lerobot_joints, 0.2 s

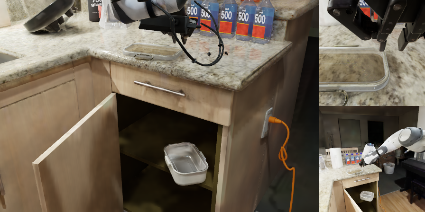R joints -11 57 26 -70 -41 157 23, 886 124 62, 60 9 -80, 15 -99 0, 27. Camera -39 -345 328, 78 46 -43, 51 -86 0
{"j1.pos": -11.0, "j2.pos": 56.8, "j3.pos": 26.4, "j4.pos": -70.0, "j5.pos": -40.5, "j6.pos": 157.1, "j7.pos": 23.0, "grip.pos": 30}

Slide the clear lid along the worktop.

{"j1.pos": -8.9, "j2.pos": 63.8, "j3.pos": 26.1, "j4.pos": -61.7, "j5.pos": -40.5, "j6.pos": 157.1, "j7.pos": 21.0, "grip.pos": 29}
